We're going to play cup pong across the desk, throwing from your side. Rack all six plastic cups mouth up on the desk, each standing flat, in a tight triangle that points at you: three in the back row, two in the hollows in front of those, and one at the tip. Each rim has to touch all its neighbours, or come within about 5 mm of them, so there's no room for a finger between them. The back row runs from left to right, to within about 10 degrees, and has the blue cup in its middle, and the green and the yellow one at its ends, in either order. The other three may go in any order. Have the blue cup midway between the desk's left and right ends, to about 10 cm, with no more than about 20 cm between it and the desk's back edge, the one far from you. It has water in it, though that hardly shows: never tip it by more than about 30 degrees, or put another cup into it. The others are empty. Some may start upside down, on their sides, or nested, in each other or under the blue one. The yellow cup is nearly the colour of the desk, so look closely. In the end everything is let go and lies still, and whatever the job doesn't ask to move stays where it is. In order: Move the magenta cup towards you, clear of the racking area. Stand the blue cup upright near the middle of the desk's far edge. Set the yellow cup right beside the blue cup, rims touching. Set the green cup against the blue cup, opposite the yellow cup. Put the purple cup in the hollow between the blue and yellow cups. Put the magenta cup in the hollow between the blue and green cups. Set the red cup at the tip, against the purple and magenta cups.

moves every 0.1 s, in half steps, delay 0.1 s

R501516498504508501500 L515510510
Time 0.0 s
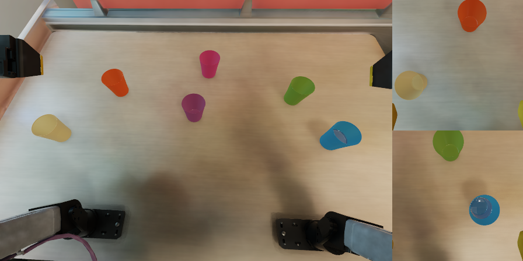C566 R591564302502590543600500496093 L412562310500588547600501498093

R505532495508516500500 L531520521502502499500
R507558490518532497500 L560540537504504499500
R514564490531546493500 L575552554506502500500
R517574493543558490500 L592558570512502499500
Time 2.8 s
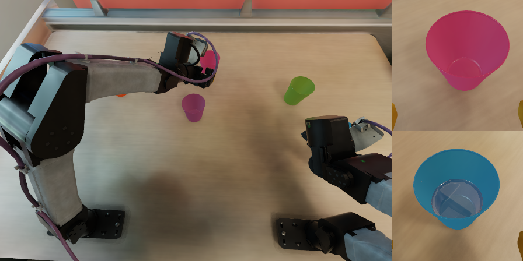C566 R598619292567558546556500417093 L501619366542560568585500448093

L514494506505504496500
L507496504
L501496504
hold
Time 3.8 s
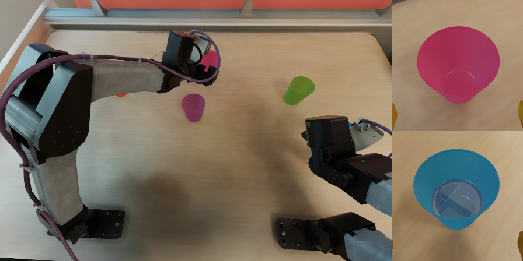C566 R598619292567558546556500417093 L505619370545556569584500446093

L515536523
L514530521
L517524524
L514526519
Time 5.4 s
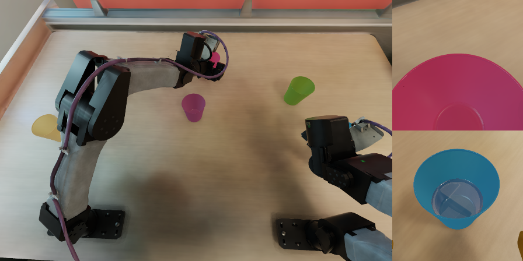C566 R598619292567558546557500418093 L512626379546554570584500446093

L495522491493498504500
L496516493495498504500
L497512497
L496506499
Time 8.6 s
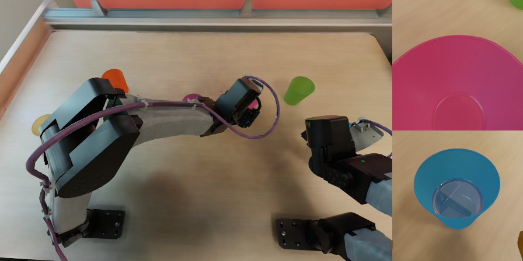C566 R598619292567558546557500418093 L540627327550565557575501434068

L515438494515494486500
L505440505513494486500
L499442511511494489500
L499442511511496489500
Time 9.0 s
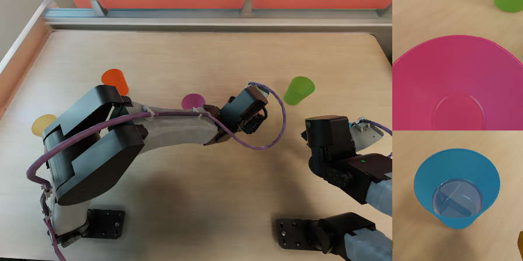C566 R598619292567558546557500418093 L541627325550563559576501435068

L501442510509496489500
L500442508509496489500
L503444510509498489500
L502456508508498492500
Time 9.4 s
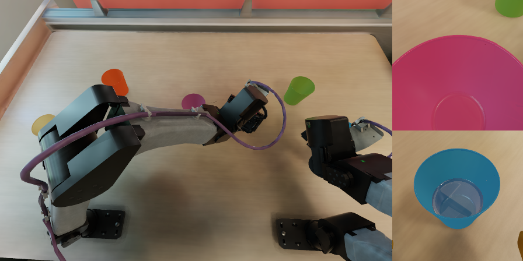C566 R598619292567558546557500418093 L541622326551560561577500436068

L501478504505500495500
hold
L498514499
L498512499
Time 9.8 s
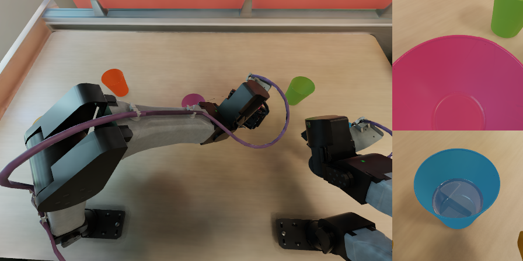C566 R598619292567558546557500418093 L542618326553557563577499436068

L500508500
L499508498
L501508498
L501508498
L500508500
L500508500
L499508498
R515512510 L501522498
R531524521 L501534498
R529524521 L502534499
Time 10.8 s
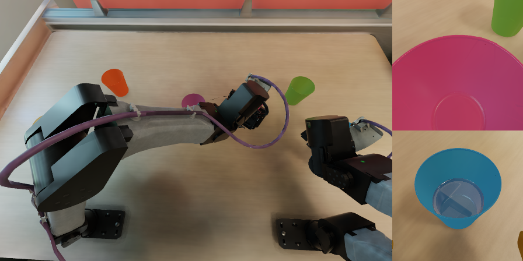C566 R600620292567558546557500418093 L542618326553557563577499436068

R528522527 L500544500
R522516535506496500500 L500552500
R527516536506498500500 L499560498
R524516533506498500500 L499558498
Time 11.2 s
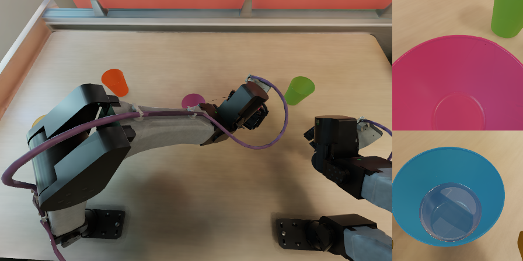C566 R604625294568559544556497417093 L542620326553556563577499436068

R519508532508498500500 L499552498
R516504527508498500500 L499544498
R515504523506498500500 L499540498
R516506519507500502500 L499542498
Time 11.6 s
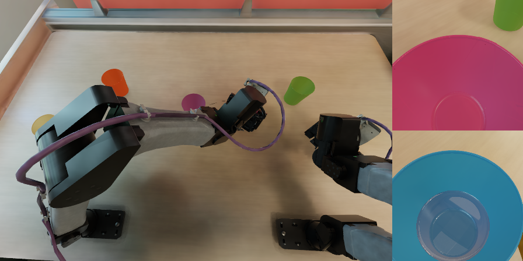C566 R606626297568558545557498418093 L542623326553556563577499436068

R516510519 L499544498
R515510517 L498548499
R513508515 L498544499
R508502512 L498540499
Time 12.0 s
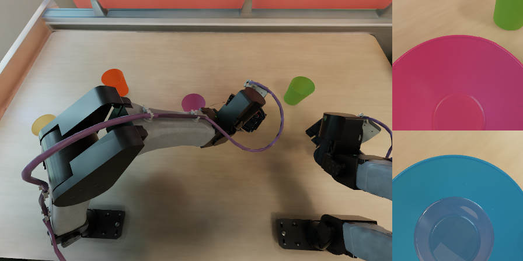C566 R608628299567558545557498418093 L542624326553556563577499436068

R505502511 L499536496
R504502507 L499534496
R505502505 L497534497
R505504505 L497532497
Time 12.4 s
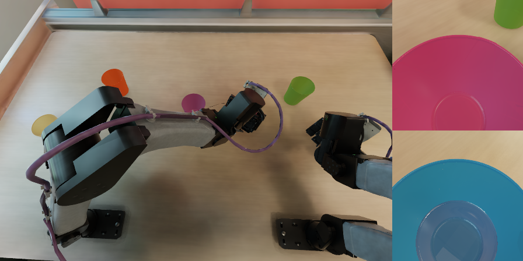C566 R608628299567558546557499418093 L542626326553556563577499436068

R505502505 L498522499
R503502503 L502506499
hold
hold
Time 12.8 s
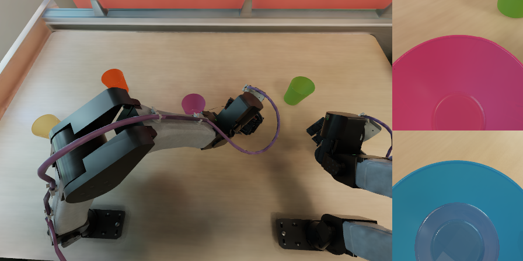C566 R609628300567558547557501418093 L542629326552558563577499436068

hold
hold
hold
R499500498499500498471 L500500500500500500525
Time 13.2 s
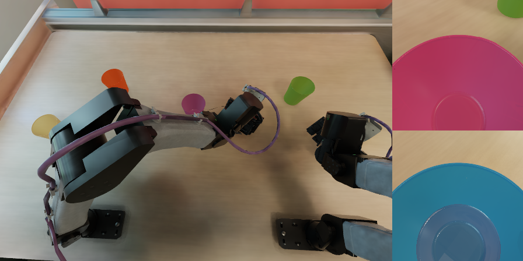C566 R609628300567558547557501418093 L542629326552558563577499436068

R499500498499500498471 L500500500500500500525
R500500500499500498485 L500498500500500500515
hold
L496480495
